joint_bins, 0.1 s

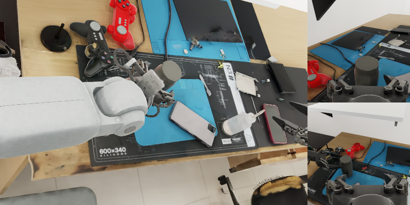R joints 42 -54 -66 124 55 -33 -51, 299 -442 286, 75 32 -58, 40 -92 1, 89. L joints 4 -72 63 -97 -67 20 -28, 457 -242 110, 50 -73 -47, -83 -56 0, 88. Camera 143 207 716, 32 -53 -78, -19 -85 50

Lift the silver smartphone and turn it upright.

128 128 128 128 128 128 128 255 127 137 126 114 125 131 124 255
